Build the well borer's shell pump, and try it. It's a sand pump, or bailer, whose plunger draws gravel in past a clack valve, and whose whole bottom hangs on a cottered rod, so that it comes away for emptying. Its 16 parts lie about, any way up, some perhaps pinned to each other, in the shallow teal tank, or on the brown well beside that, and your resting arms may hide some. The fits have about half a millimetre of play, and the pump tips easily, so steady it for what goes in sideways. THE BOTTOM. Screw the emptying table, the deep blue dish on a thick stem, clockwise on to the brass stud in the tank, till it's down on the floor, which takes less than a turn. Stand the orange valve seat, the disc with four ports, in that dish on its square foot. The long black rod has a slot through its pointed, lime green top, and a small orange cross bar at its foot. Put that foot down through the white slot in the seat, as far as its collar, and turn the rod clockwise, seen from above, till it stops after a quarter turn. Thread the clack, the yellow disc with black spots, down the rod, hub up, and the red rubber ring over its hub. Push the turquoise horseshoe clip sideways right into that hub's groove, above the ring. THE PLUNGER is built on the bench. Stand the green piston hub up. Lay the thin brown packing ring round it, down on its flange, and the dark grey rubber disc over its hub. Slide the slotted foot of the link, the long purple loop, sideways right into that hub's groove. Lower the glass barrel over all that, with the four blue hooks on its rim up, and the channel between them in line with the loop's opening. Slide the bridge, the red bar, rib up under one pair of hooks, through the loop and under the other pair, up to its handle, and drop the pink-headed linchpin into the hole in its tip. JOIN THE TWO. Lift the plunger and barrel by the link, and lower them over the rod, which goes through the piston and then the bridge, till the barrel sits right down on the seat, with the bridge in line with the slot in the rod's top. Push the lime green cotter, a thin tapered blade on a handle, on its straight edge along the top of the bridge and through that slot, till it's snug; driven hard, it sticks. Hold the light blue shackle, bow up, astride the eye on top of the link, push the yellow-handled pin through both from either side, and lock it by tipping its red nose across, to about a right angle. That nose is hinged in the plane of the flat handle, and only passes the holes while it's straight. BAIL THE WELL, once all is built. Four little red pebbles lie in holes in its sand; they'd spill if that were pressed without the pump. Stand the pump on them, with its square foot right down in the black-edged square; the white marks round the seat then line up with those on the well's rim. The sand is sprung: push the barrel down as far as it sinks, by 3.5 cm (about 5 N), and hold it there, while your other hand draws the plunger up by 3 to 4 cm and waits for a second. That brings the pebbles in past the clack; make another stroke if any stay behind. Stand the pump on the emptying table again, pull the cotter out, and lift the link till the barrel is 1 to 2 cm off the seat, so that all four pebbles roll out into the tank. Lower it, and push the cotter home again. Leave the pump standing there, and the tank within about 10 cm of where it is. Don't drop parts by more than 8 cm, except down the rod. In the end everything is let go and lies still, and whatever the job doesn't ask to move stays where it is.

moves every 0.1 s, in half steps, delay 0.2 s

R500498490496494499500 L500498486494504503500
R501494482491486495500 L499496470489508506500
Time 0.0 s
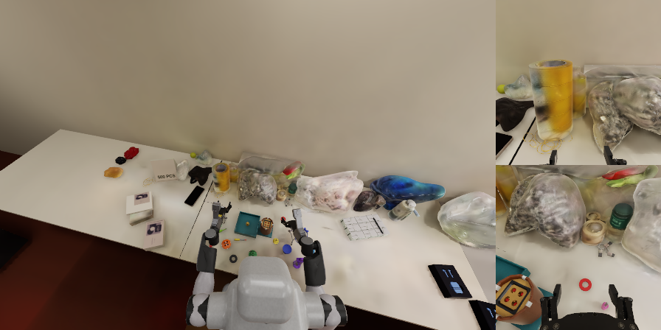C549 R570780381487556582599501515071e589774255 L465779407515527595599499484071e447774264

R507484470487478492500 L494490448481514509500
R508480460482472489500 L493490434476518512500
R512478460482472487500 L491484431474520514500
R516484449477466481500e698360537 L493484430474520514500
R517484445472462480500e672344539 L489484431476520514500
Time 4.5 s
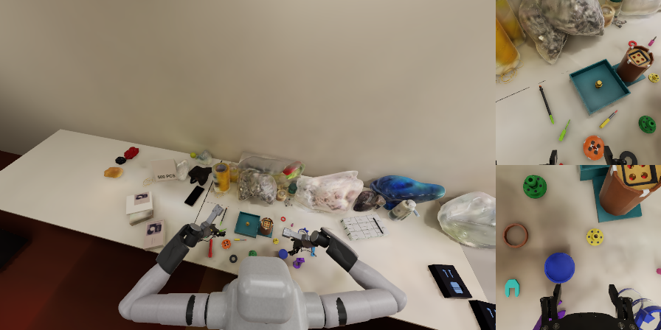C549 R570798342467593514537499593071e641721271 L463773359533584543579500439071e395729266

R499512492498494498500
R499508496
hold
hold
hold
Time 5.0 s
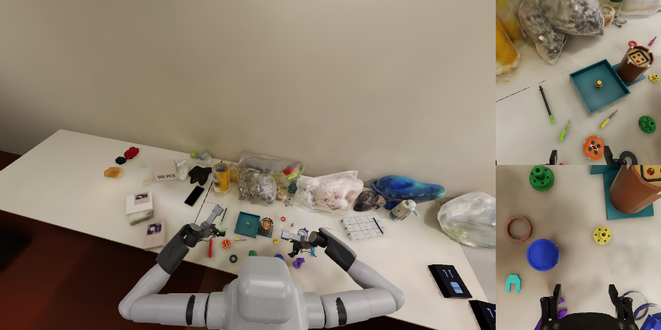C549 R570800340468594512533500594071e641721272 L463773359533584543579500439071e395729266

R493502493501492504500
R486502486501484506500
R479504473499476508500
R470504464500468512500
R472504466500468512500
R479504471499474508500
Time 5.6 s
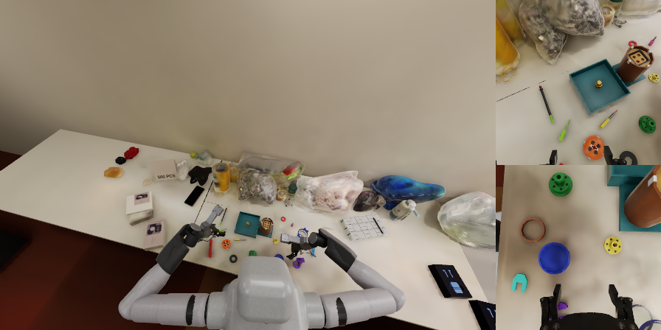C549 R564800336459591506515500599071e641721272 L463773359533584543579500439071e395729266

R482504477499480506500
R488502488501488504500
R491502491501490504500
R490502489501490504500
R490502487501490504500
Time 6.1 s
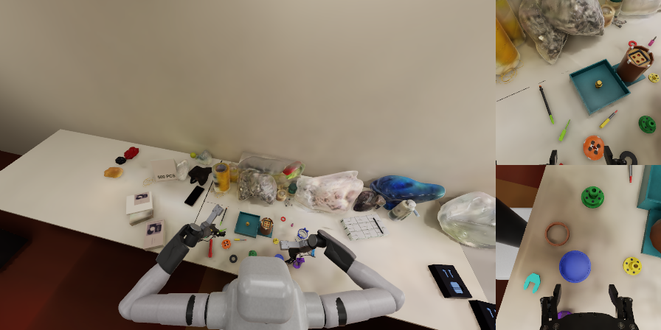C549 R560800331454589499498500600071e641722272 L463773359533584543579500439071e395729266

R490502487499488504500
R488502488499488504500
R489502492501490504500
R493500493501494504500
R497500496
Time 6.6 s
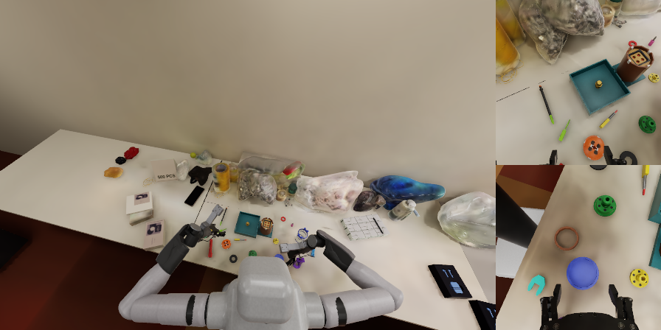C549 R557801328451587494488500599071e640723272 L463773359533584543579500439071e395729266

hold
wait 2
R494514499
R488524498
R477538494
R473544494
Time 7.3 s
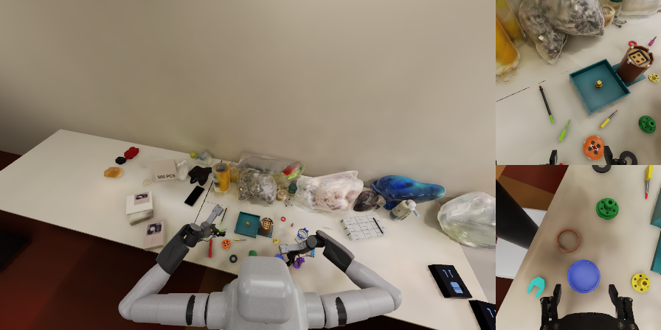C549 R556803328450586494488500599071e640725273 L463773359533584543579500439071e395729266

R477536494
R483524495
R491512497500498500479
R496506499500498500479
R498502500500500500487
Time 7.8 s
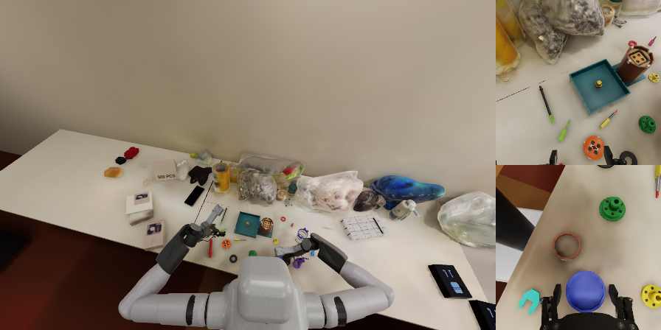C549 R552810327450586494487500599063e638730275 L463773359533584543579500439071e395729266

R498500500500500500493
R500500500500500500493
R500500500500500500493
R500486500
R500470500
R498444502
R499428504
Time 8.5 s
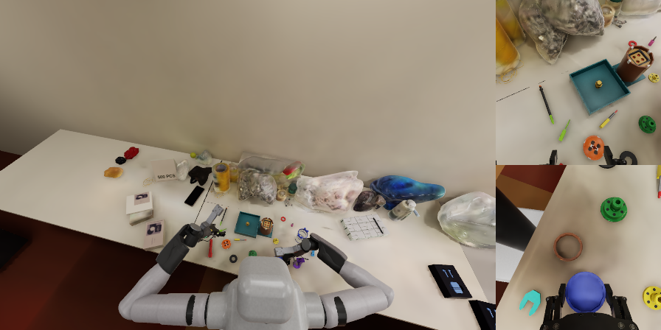C549 R552808326450586493487501599057e638729275 L463773359533584543579500439071e395729266

R499452506
R501482506
R500496502
R500496502
R500496500
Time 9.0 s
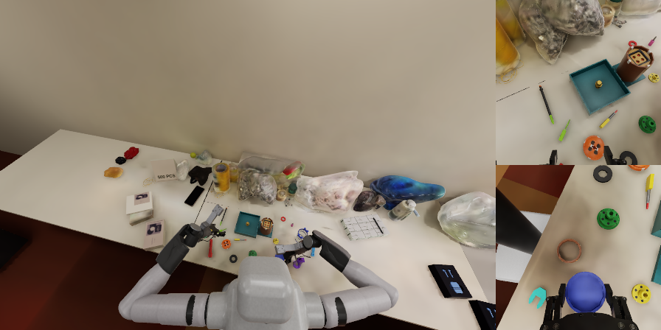C549 R552800327450586494487500599057e639726274 L463773359533584543579500439071e395729266

R500496500
R500496502
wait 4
R482494511 L507512507507500495500
R463490524502502500490 L512522514513500490500
R445486535506504501490 L518538511512500488500
R437486536507504503490 L519542515516498487500e495488481
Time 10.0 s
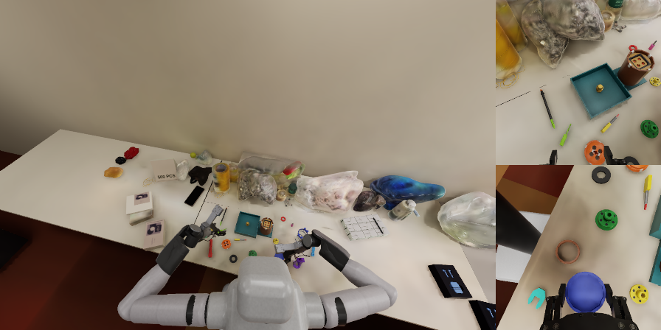C549 R549798329450587495488499599057e637729277 L464775361537580548579501438071e394728264

R433484539505502503490 L520548513516498485500e497496482
R436486541504504501490 L516550512514498488500
R436484541504506501490 L520548513514498484500
R435486539505506503490 L523546515516498483500
R436488543505506503490 L521548515516498485500
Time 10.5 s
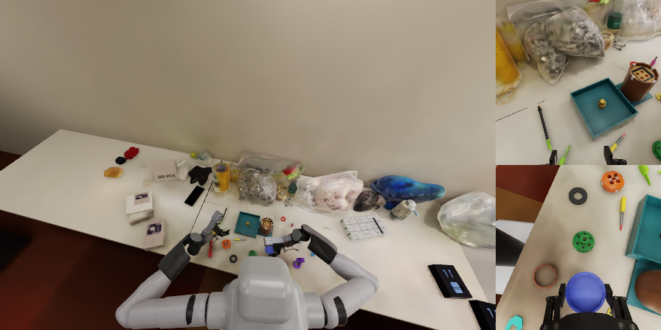C549 R534795339450586500493496600057e629738288 L470783366545565561580501439071e395730260

R436490543502506502490 L522548513516500485500
R436490543502508502490 L523546515516498483500
R439492548500510502490 L521546517516498483500
R443496552498510500490 L523546517516498485500
R448496555500510500490 L521544517516498485500
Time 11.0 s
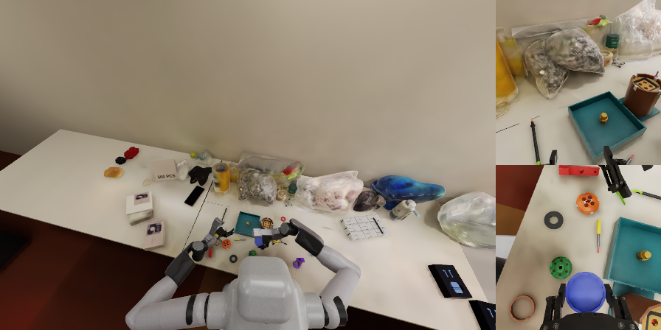C549 R519792350448585505501494600057e617744299 L475793371553547571580501440071e401742257

R455498560500510500490 L523542519518498483500
R464502565498512500490 L520544521518498485500
R470504568498514498490 L521546519518498485500
R475506569496512499490 L512528512509498491500
R479506568496510501490 L505514503
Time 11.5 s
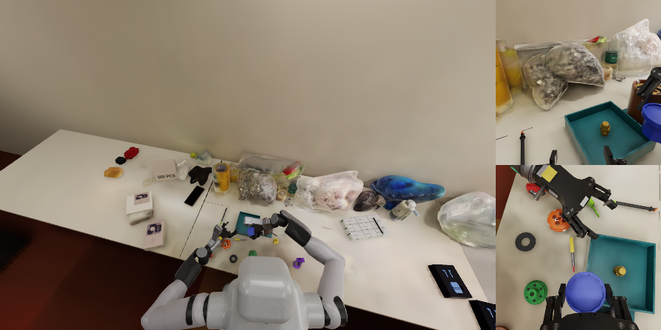C549 R509792366449586509512496599057e605745309 L481802376557526578581501441071e410753257

R483506559498510500490 L498500502
R488506540498508498490
R489506532498506498490
R491506530498506500490
R490506526
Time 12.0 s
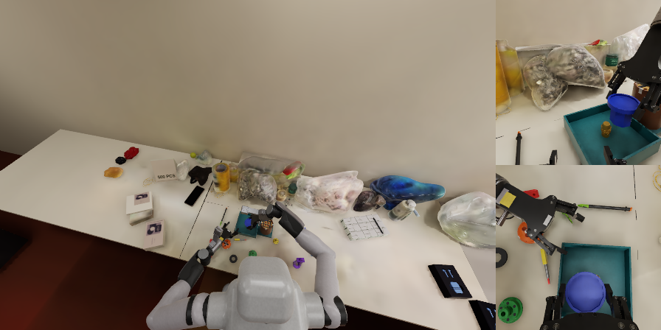C549 R506794379451586511520499598057e596744316 L481804377557526578581500441071e413756257

R491504522500504500490
R493502517
R495508509
R499514504
R498518500
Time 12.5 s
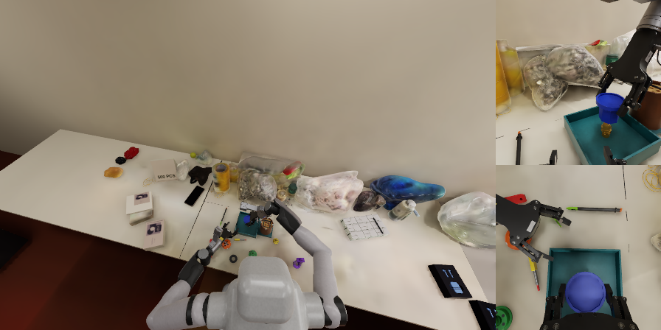C549 R505795384450586512523499597057e592743318 L481804377557526578581500441071e413756257

R497520496
R497516496
R497510496
R498506498
R498504498
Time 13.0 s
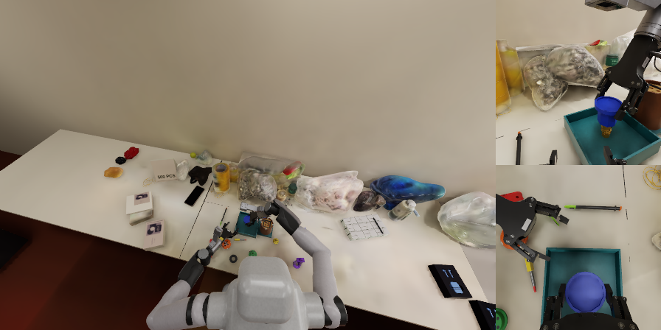C549 R505798384450586512523499597057e592744317 L481804377557526578581500441071e413756257

R498504498
R497504496
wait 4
R500506500498500498490
R500510500497502496490
R500510500
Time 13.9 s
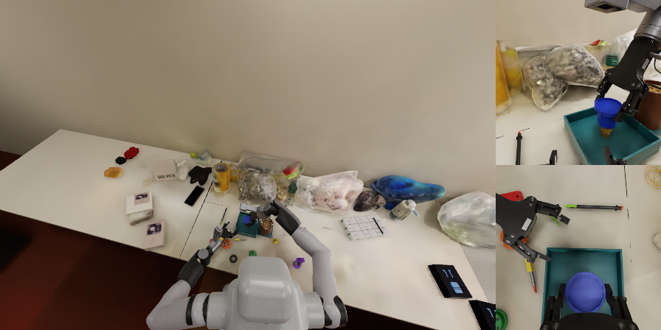C549 R504799384451586512523500597057e591744317 L481804377557526578581500441071e413756257

R500508502500500498490
R502510502
R500510500
R500508500
R500510500
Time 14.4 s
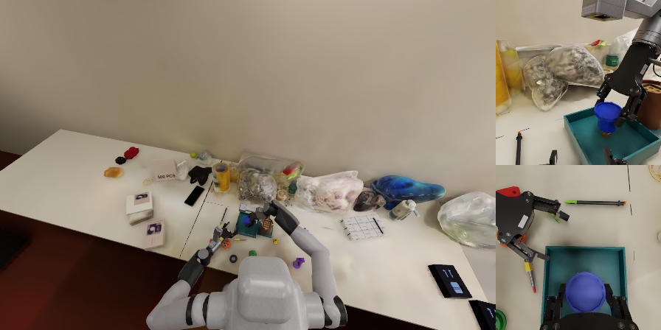C549 R504801384453587511523500597057e590744318 L481804377557526578581500441071e413756257

R502508502
R502506500
R502506500
R502506500
R502506500
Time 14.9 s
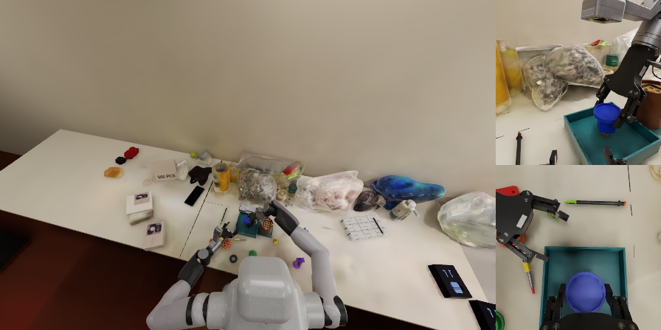C549 R504802384452587511523500597057e590744318 L481804377557526578581500441071e413756257

R502504498
R502504498
R502504498
R502504498
R502504498
R502504498
R502504498
R502504498
R502494498
R502484498
R500486498
R500490502
R500492502
R500492502
R500492502
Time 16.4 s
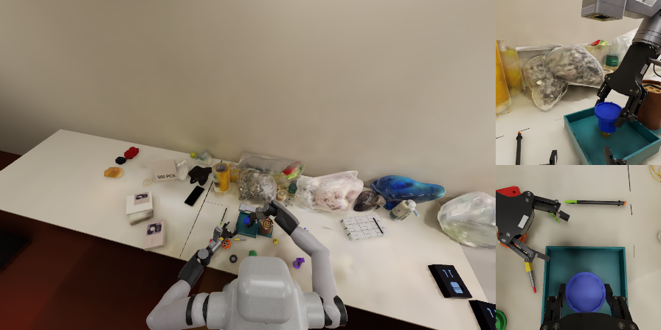C549 R504801384453587511523501597057e590744318 L481804377557526578581500441071e413756257

R498494502
R498494502
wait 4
R500502498498500500490
R500506498496502503490
R500508500
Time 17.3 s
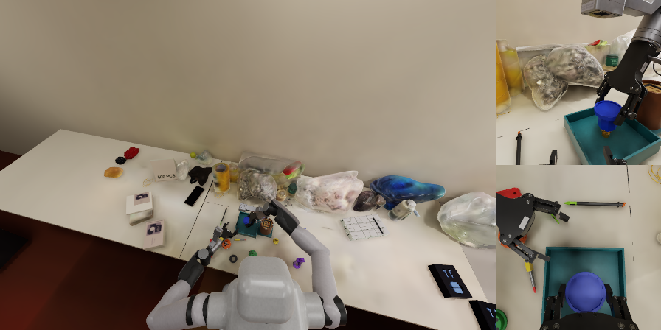C549 R504800384452587511523501597057e590744318 L481804377557526578581500441071e413756257

R500510500
R500510500
R500512500
R498508500
R500508498
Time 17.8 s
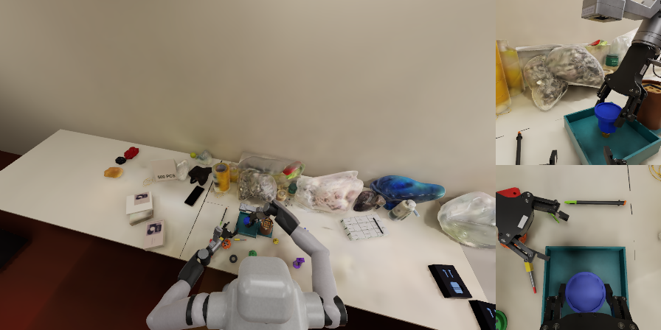C549 R504801384452587510524502597057e590744318 L481804377557526578581500441071e413756257

R500506498
R500506498
R502506498
R502506498
R502506498
R502504498
R502504498
R502504498
R502504498
R502504498
R500504498
R500508498
R500514500
R500516500
R500516498
R498506498
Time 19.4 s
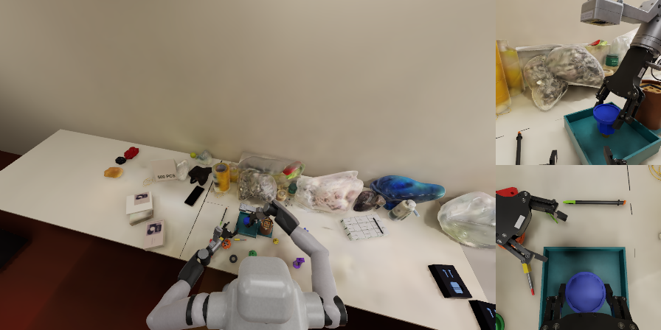C549 R504804384452587510525502597057e589745318 L481804377557526578581500441071e413756257

hold
hold
hold
L512498486
L522498470
L537496452
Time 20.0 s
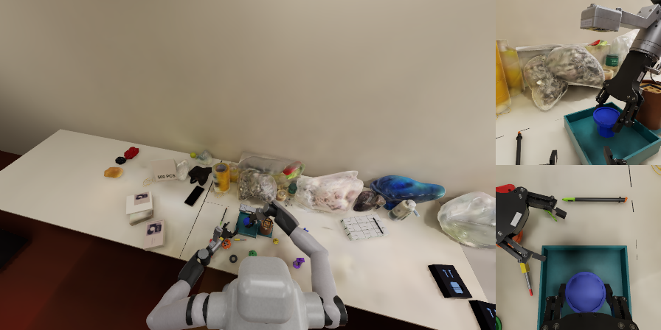C549 R504805384452587510525502597057e589745317 L482804376556526579581500442071e413756256

L543496442
L537496452
L535498452
L534498450
L536498450
